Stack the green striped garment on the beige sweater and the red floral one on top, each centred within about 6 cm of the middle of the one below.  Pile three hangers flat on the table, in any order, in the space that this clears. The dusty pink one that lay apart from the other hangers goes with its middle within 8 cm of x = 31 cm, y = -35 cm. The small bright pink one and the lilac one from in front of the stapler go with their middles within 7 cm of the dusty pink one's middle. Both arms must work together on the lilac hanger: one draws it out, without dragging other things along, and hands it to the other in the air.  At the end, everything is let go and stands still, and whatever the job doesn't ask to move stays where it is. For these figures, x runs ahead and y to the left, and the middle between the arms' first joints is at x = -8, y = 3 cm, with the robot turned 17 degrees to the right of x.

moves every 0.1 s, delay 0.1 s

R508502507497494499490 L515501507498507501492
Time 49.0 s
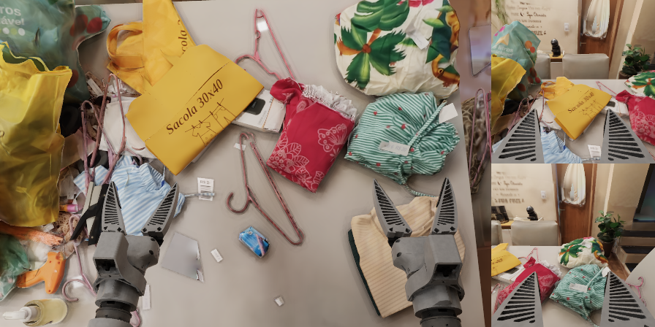C575 R556705294501537593600498499119e538656134 L427708295503539592600501496119e418652135

R516505515495488498490 L530502515496513502492
R519504523494482498479 L543500522495518503484
R521504527493480498486 L549498525495521503489
R525506531491478497475 L550497526495522503484
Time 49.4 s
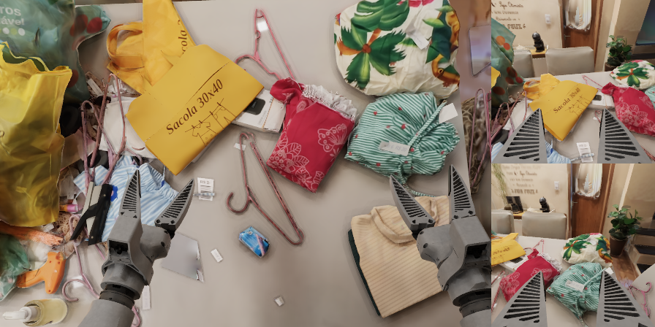C575 R565708300483546587598497521091e555670146 L442711301521547586597503474099e409663146

R528506534491476497483 L548496527496521503490
R529506535491476496477 L548496528496521504484
R530508533492476495487 L549497528496521504490
R528512530493477495482 L542498525497517504488
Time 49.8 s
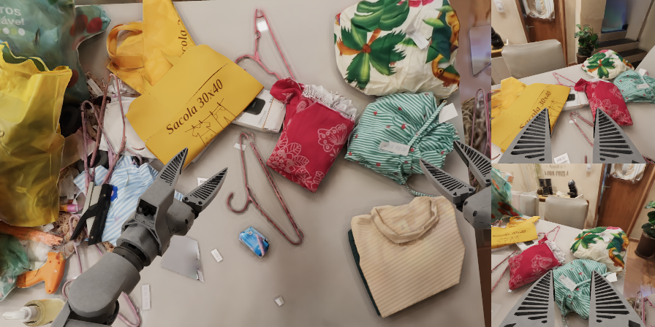C575 R575713311458558570585499552058e587677171 L463712308543555572584503446077e396681174

R527516529494479494491 L534498522498513503494
R525519528495480494488 L527499516498510502492
R524519528496481493494 L521500513498508502500e489501548
R524517527498483493492e523471559 L525501511498508502492e487496547
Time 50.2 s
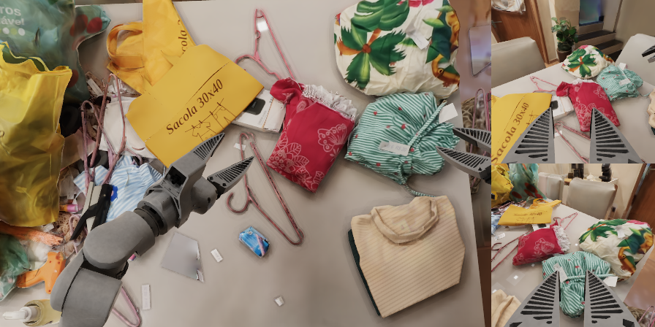C575 R582724319443567549566502575040e604669195 L476712313553558562575503434066e390687201

R523513526500485494500e516475556 L528503513498509503495
R520511524500487495494 L537505515498510504489
R517508527501489496500 L544507518497511505492
R512509529503491496500 L545507520498509505490
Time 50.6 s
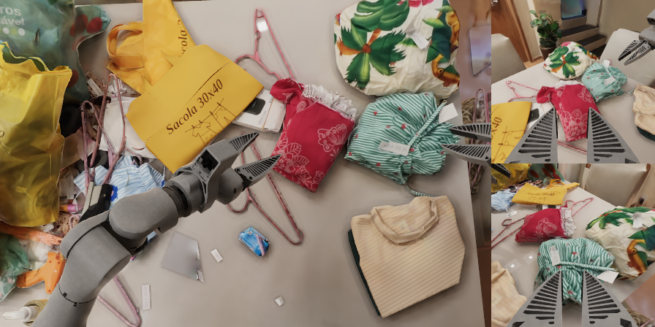C575 R588736323440573533550503587033e608665215 L494716314560563549563500422051e387683223

R505513527503493498500 L545505522500507504494
R497519520502496499500e488507530 L550506515500506502492
R493523516e490505521 L553507511499505501500
R497510511 L554509507499503502494e538502540
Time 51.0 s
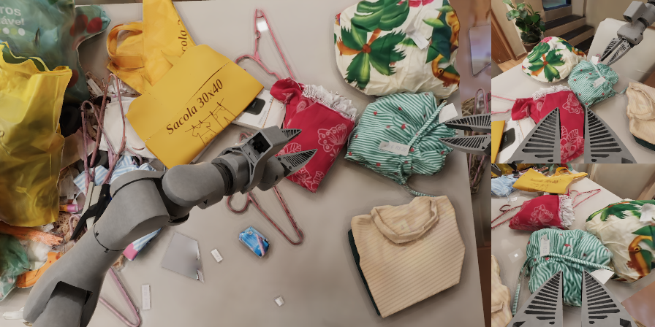C575 R588745329439574530544500590033e604668228 L514722318561567542556501417041e396681245

R499502505 L555510505
L557509503500501501495
Re505492502 L558510502500501501500
Re506491502 L556512501499502500495e539494526
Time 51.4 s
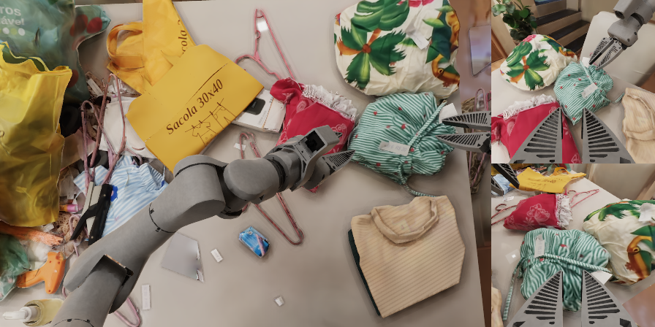C575 R586747330439573530544500590033e603668229 L535728317560570539554502416035e412683256

R504495503 L554514502499501500500e535489526
R501498501 L542519508
R499502499 L535524507500501500500
R499502499 L522527508
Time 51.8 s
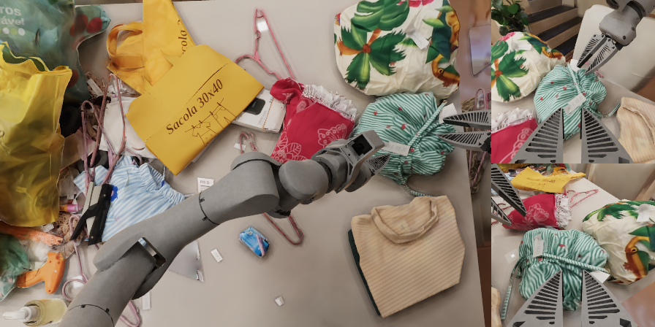C575 R588745331439573530544499590033e604667229 L553738316560571537552501415031e424681263

Re505492502 L514526510
Re505492502 L507515507
R504496503 L503504503
L501498502
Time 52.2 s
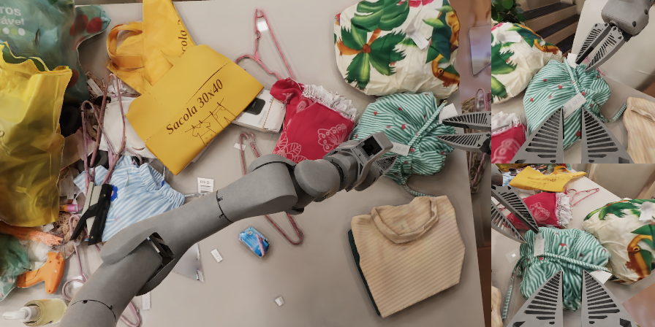C575 R588745331439574530544499590033e605666229 L556744318560571537552500415031e427680265

R499503498 L501499502
R499502498 L501499501
hold
hold
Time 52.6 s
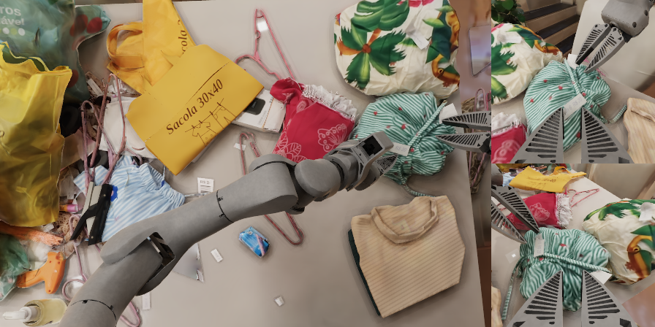C575 R588745331439574530544499590033e605665229 L557744319560571537552501415031e427680265

hold
hold
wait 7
R500502500 L500502500
R500506500 L500505500
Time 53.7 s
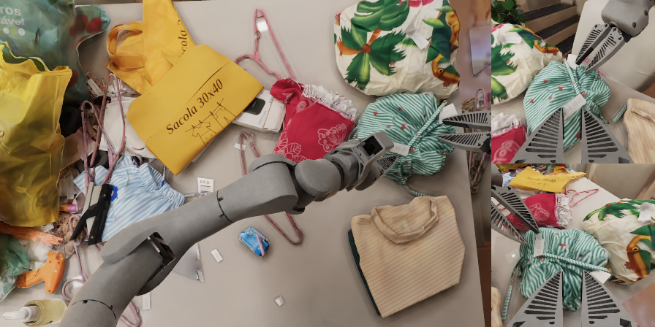C575 R588745331439573530544499590033e605666229 L557744319560570537552501415031e427680265

R501509500 L499509500
R501511499 L499511501
R501512499 L498512501
R502512498 L498510500
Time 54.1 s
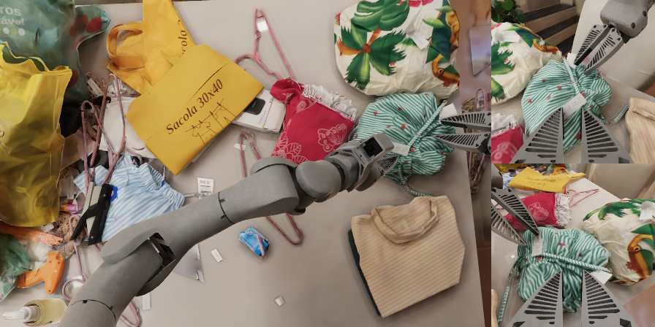C575 R587747331439573531544499590033e604666230 L558747319561570538552501415031e427680264

R502509498e500498504 L497508499
R501506497e501497503 L497506498
R503500498 L497505498
R502500498 L497505499
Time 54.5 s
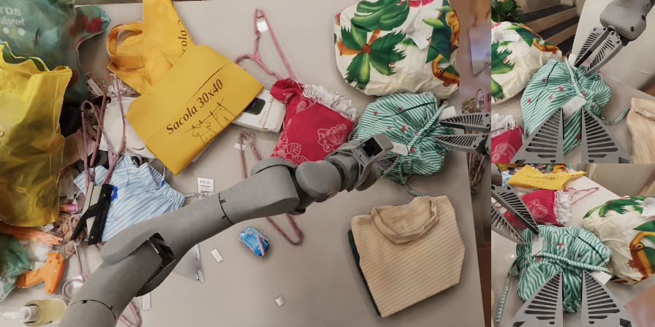C575 R587749332439573531544499590033e604667230 L558747319561570538552501415031e427680264

R500500500500500500500 L500500500500500500500
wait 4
R501501498
R501501498
R501501498
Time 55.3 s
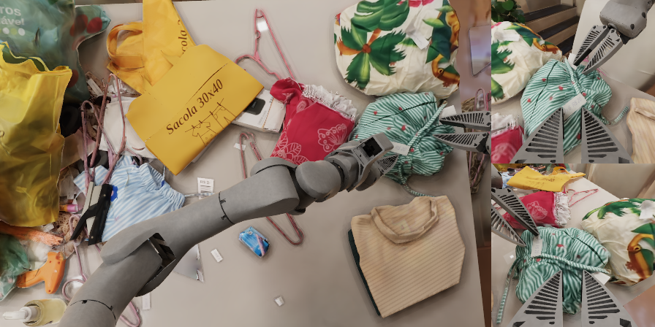C575 R587748332439572532544498590033e604666230 L558747319561570538552501415031e427680264

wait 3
R500501500500500500492 L500501500500500500492
R500502500500500500492 L500502500500500500492
R501502500500500500472 L500502499500500500473
R500502501500500500477 L500503500500500500477
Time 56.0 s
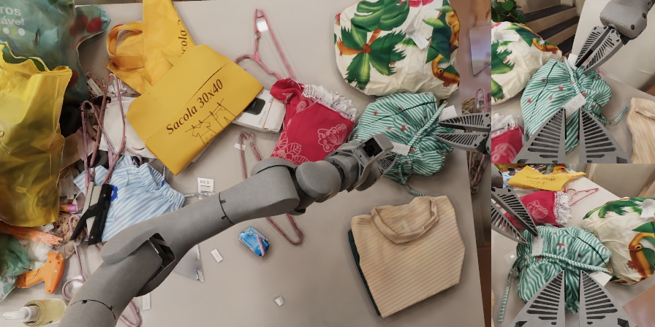C575 R587749331439573531544499590009e604667230 L558747319561570538552501415013e427680264

R500502501500500500492 L499503501500500500488
R500501501500500500492 L498502501500500500488
R500500501500500499492e503496500 L498501501500500500488
Re503496499
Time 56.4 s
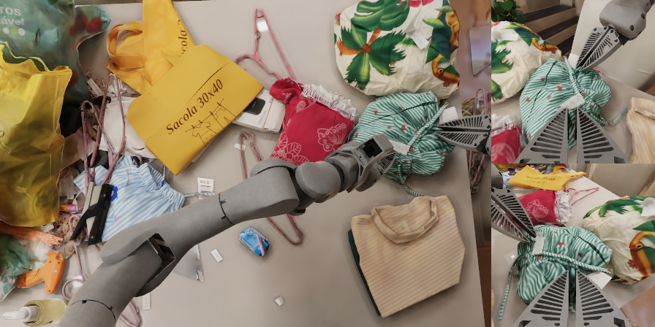C575 R587750331439573531544499590009e604667230 L558748319561570538552501414012e427680264

hold
hold
hold
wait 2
R500488497498500500504 L502488498498500500504
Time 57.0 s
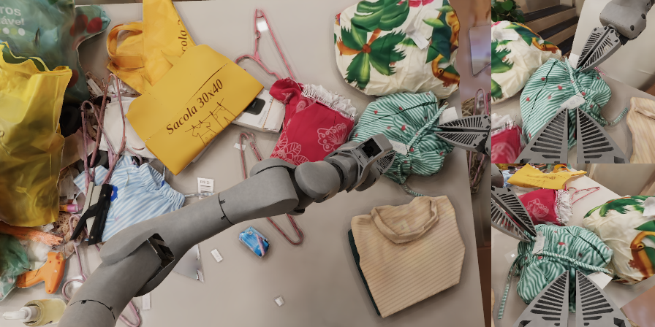C575 R587749331439573531544499590009e606665229 L558748319561570538552501414012e427679265

R500476492496500499500 L503476495495500499500
R500465484492505498500 L505465489491505498500
R500463476488508497500 L505459486489510497500
R501467467485511496500 L502458488488513497500
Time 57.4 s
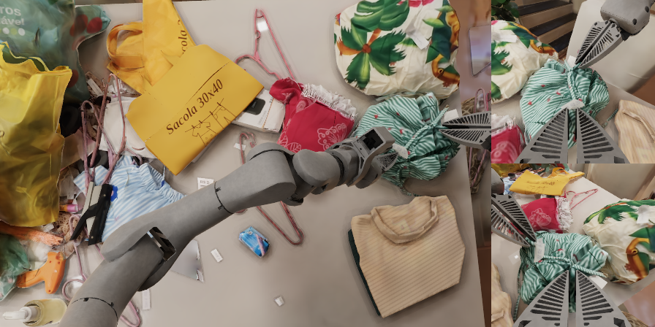C575 R587737327442577527549507587009e611656224 L558738315564572525547490412012e427675269

R501468466485513497500 L500460489487514497500
R502472457484513497500 L498465483486513498500e493450534
R499484440479514498500 L498468476486513499500e495449531
R498494429478513499500e499506469 L498477476489509500500
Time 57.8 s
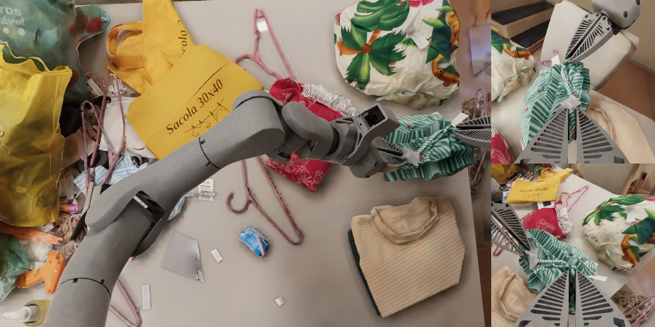C575 R588724322447581526561514578008e615646217 L558726307569573501531472409011e426663278

R499498426479511499500e498511468 L500483477491506500504
R499502426481510500500e498512467 L503489469491506499500e501485507
R498508444486507501500e499507475 L504491478494504499500e498484507
R495511455490504502500 L503491482496503499500
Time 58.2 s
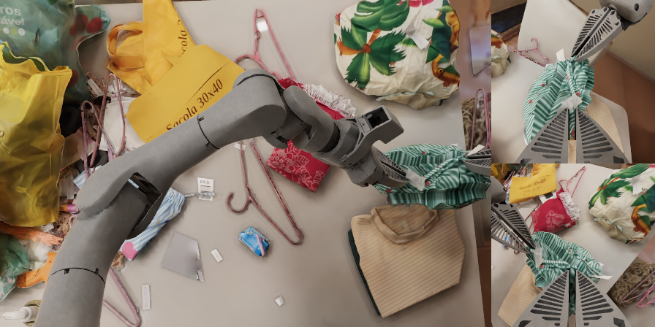C575 R588720300451586515571529564008e615648207 L557722294567573483521460411010e426654283

R496503459492503501500 L504490476495503499500
R495501456492503502500 L503492466493504499500
R495505469494502501500 L504494476495503499500e497491504
R493509466495500501500 L503498475e493493502
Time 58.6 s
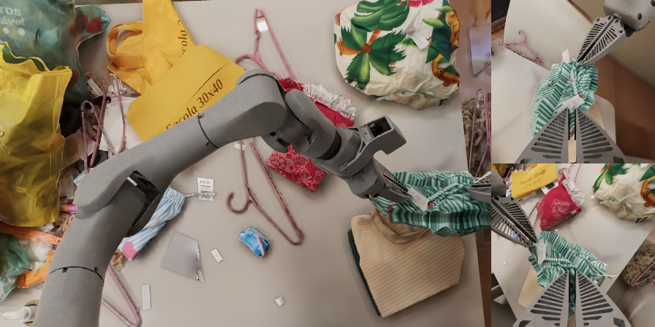C575 R588720287451587511574534558008e614648198 L557721283565571474518453414010e426653283

R492506464497500501500e499497471 L501497476
R493509462497500501500 L501498472
R492515461497500501500 L501505468e490506496
R493515463 L500508467e489504496
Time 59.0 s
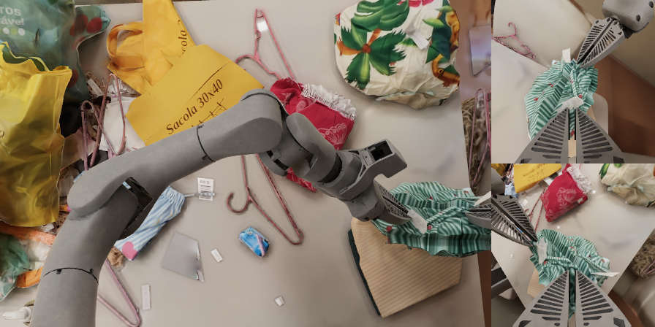C575 R587723275451587509574536557008e614647189 L556723273565572475518453413009e423654283

R495510476e499491478 L501502483
R496511481500499501500e499486479 L502504486
R494515477500498501500 L501509482501500499500
R494512481 L501507483e494500499
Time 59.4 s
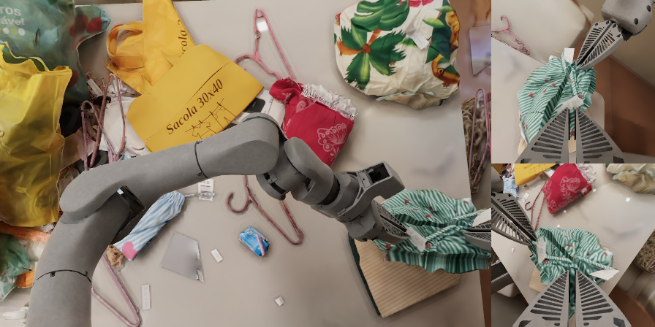C575 R586726268451587510574535557008e612646181 L555725267566571476518454413009e420656282

R495509487503499501500 L501506488502500499500e493497500
R496510488505499500500e495489476 L500503493504500498500
R496510487505500500500e496485476 L500504492505500498500
R495507487 L500504493503500499500
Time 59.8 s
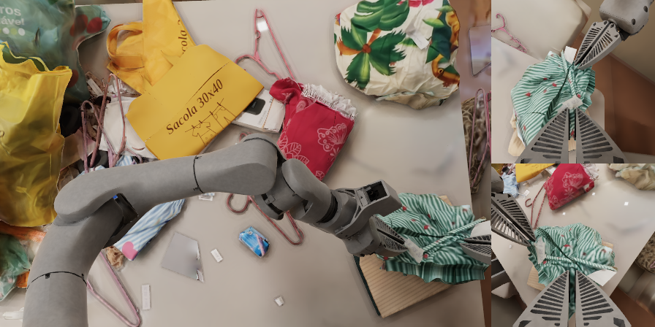C575 R586730263452586515574531559008e610645172 L555729262567571478517458411009e418657280

R495505490501499501500 L501503494503500499500
R495504495503499501500 L501503496503499499500
R496504495503499500500 L501503495503499499500
R496505494503499500500e498490489 L501502495e499501499
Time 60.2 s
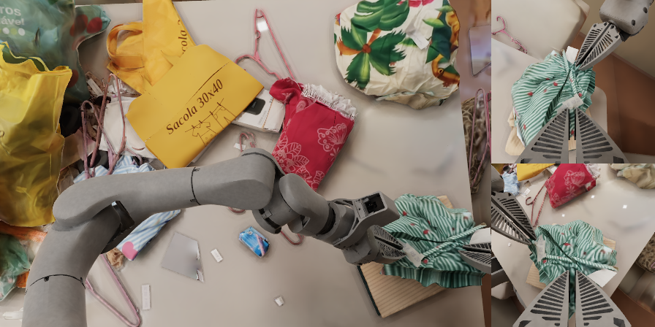C575 R586732260452586517574530560008e608643167 L554731260567572482517461409009e417659279

R496505494e498488489 L501502496503500500500e499500500
R495504493502499501500 L500502498503500500500
R496503495503500501500 L501501498503500499500
R495502497
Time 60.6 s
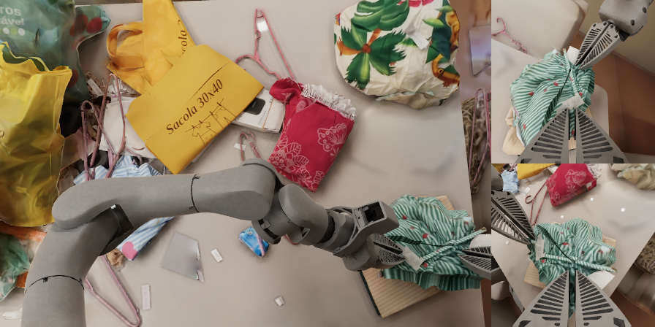C575 R586733259452585521574527561008e607640164 L554732258567572484516464408009e416660278

R496501498e500495498
R496501499e502495501 L501498501
R496500499 L501498501
R496500499
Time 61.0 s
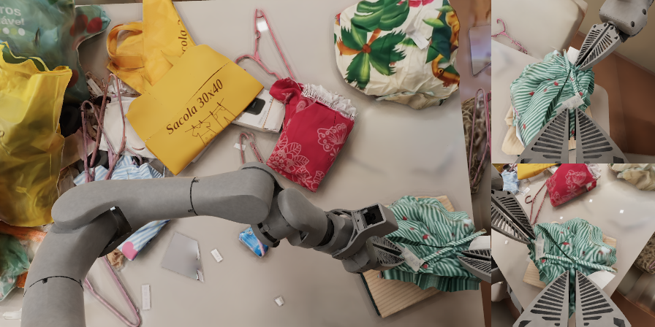C575 R586734258452585521574527561008e606640162 L554732258567572484516465408009e416660278

R496500500
R497500500
R497500500
hold
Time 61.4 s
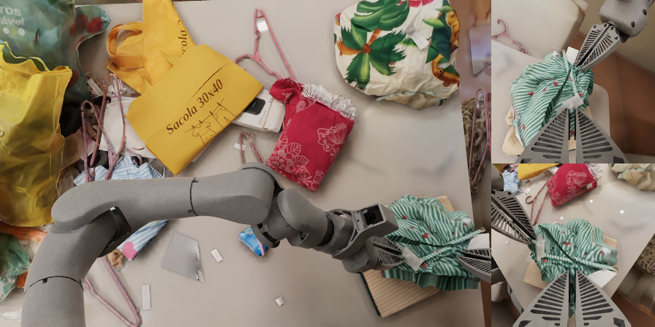C575 R585734258452585521574527562008e606640162 L554732258567572484516465408009e416660278

hold
hold
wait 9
R500500500500500500519 L500500500500500500517
R500500500500500500519 L500500500500500500517
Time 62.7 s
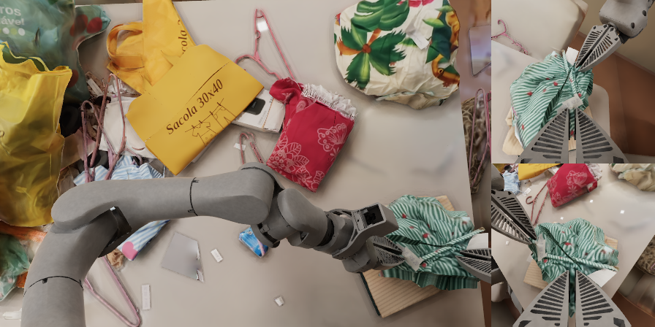C575 R585734258452585521574527562011e606640162 L554732258568572484516465408011e416660278

R501500500500500499513 L500501499500500500512
hold
R503500500
R504500500
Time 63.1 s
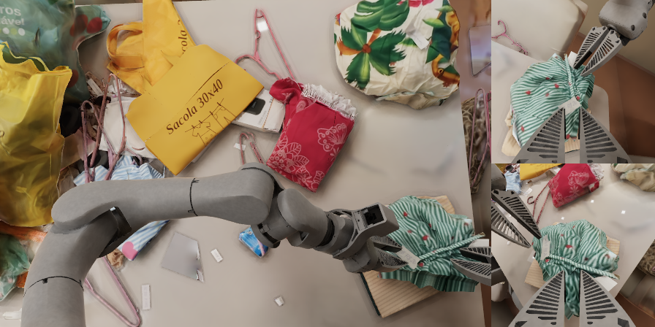C575 R584734258451585521574527562025e606639162 L555731258568572484516465408024e416661278

R503500500
R502500500
hold
R505486505 L493486503
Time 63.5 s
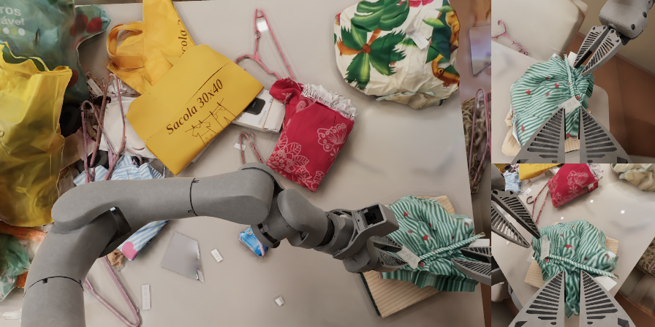C575 R584734258452585521574527562025e607639163 L555732258568572484517465408024e415660278

R510471510 L487471507
R503462521501498501505 L474467517504497501505
R494461530503496502505 L463471524508495502505
R480473540507493502500e513494528 L454485528511492502500
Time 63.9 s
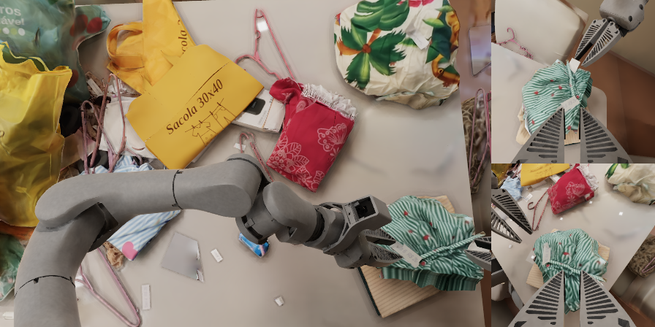C575 R587722264452585521573525563027e609638166 L548721262568572489519467408027e409656278

R469486546509491503500e511497530 L450497531513490502500
R464495546510490503500 L448503530513489501500
R463496547510490502500 L448504529512489501500
R462494549511490502500 L448507529511489502500
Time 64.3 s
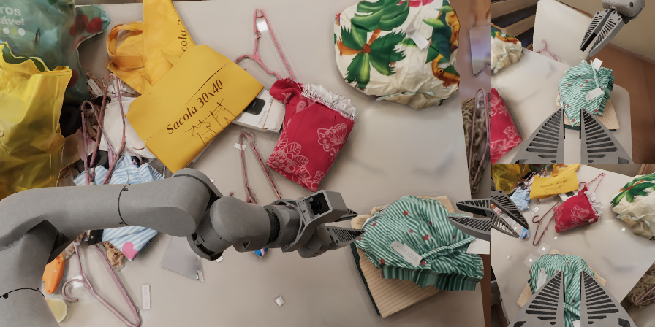C575 R577717281447581525565519574028e613637177 L529719275567573511532485406028e391652270

R462494550511490502500 L449508530512488502500e462496459
R462495549510490502500 L461517535509486502500e477508466
R461495549510490502500 L472529534505484502500
R466496542508492502500 L488536536502484501500
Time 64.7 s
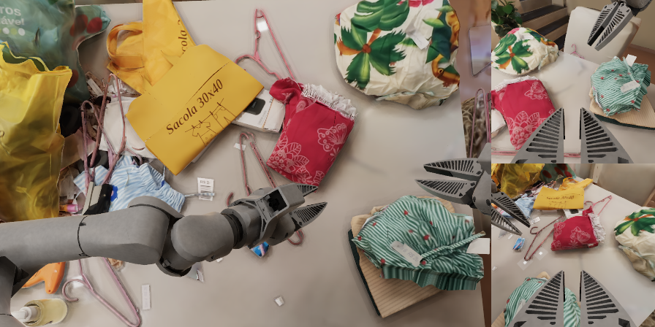C575 R561716303442576529553508584028e616638193 L512724293560570537551502414028e380653257

R471497535506494502500 L499540534499485500500
R478499525504496501500 L507539527499489499500
R482499519503497501500 L510537521499492499500
R484500517502498501500 L510535512499496499500
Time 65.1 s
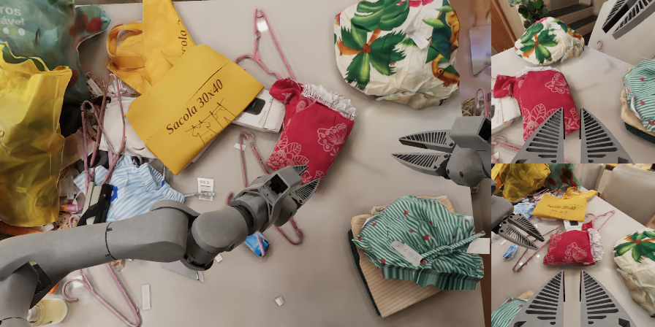C575 R552719311439574528548505588028e616639204 L512739305553571547565502424028e384663256

R485489527505499501500 L509532509e513521494
R483482534507498501500 L505519504e508514495
R483481534507498501500 L502509498
R483481535506498500500 L501502498
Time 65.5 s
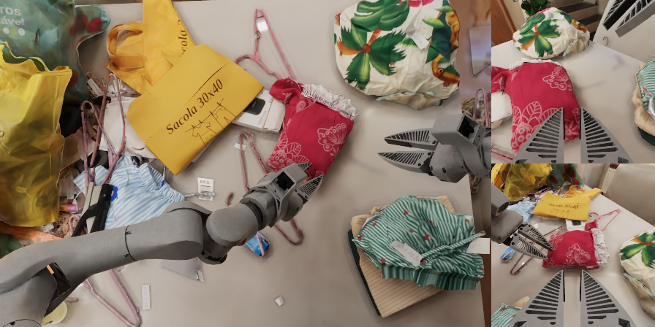C575 R547722316438573528546505589028e615645210 L514747307553570548566501425028e388669254

R482481536506499500500
R478482539506499501500e490530528
R475483542506499501500e482545530
R463488545505499502500
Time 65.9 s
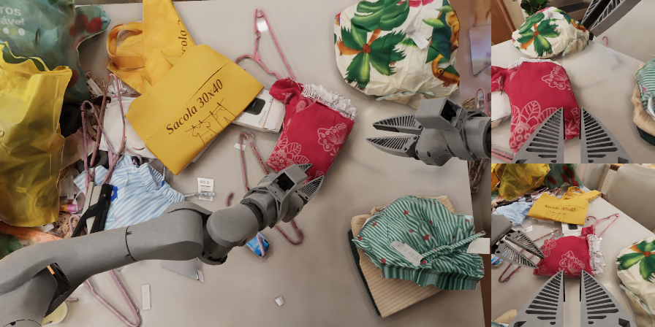C575 R541722327439573530545501589028e612654220 L514747307553570547566501425028e388669254

R458496545503499502500
R456498548503499502500
R457498549503499502500
R457503545
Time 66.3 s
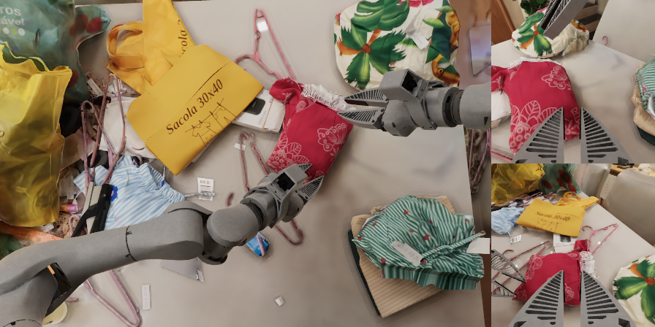C575 R526726343438572530543500590028e601668235 L514747307553570547566501425028e388669254

R459506542
R465514534
R471521527e466514523
R479525517
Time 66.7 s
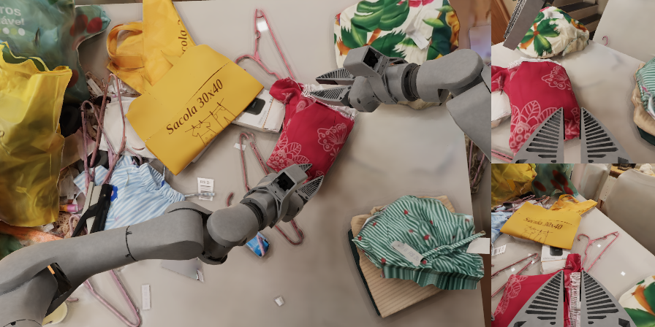C575 R514733357437572531544499590028e589674247 L514747307553570547566501425028e388669254

R482527508
R491516504
R497505502
hold
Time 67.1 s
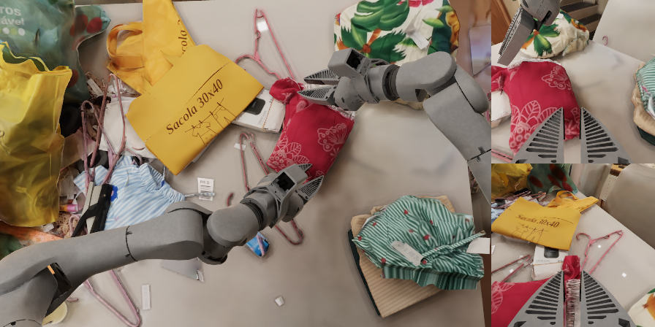C575 R509739358436571530543500590028e583677250 L514747307553570547566501425028e388669254

hold
hold
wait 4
R500502500 L500502500
R500506500 L500506500
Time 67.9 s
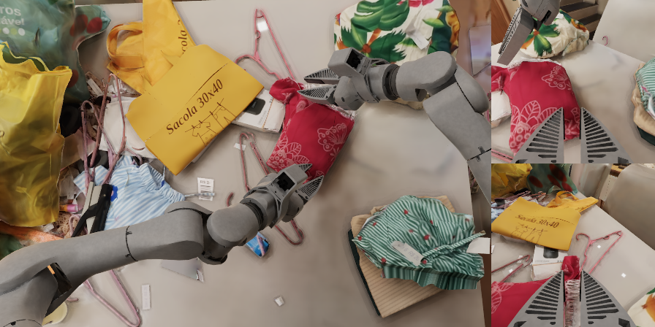C575 R510740359437571531543500590028e582677250 L514748307553570547566501425028e388669254

R499509500 L500508500
R499509499 L501509500
R499509499 L501509500
R500510498 L501508499
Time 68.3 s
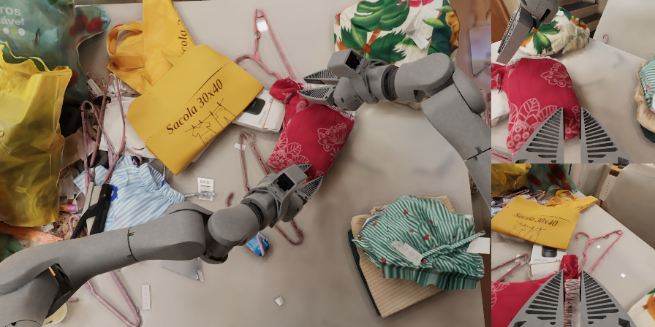C575 R509742359437571531543499590028e582678250 L515750307553570547566501424028e388670254

R500507498 L500506498
R500506498 L500503498
R500506498 L500502498
R500505497 L500502498
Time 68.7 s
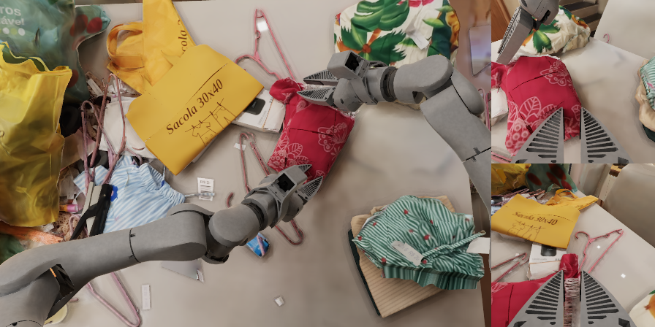C575 R509743360436570531543499590028e581678250 L514751308553570548566502425029e388670254

R500500500 L500500500
hold
hold
R501502498
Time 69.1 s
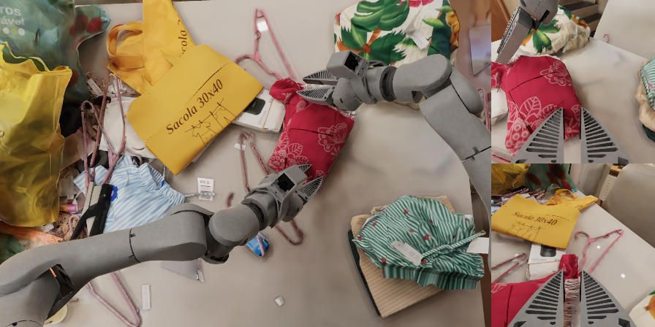C575 R509743360436571531543499590028e581678250 L514751307553570548566502425029e388670254

R500502498
R500501498
hold
hold
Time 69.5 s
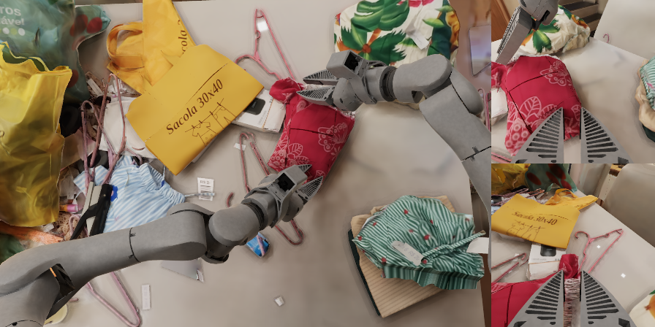C575 R509743360437571531543499590028e581678250 L515751307553570547566501425029e388670254

hold
R500501500501500500493 L500501500500500500493
R501502501501500500493 L500502500500500500493
R501502502501500500474 L500502500500500500473
R502502504500500500479 L501502499500500500478
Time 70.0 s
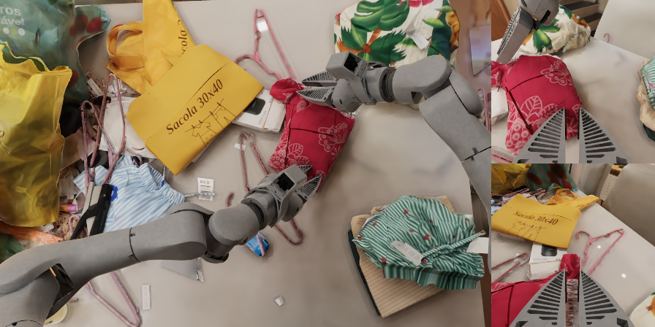C575 R509744359436571531543499590013e581678250 L514752307553570547565501424009e388670254

R502502503500500500488 L500501500501500500492
R500500502501500500490 L500500501501500500492
R500500501501500500490 L500499501500499500492
R500499501501500500490
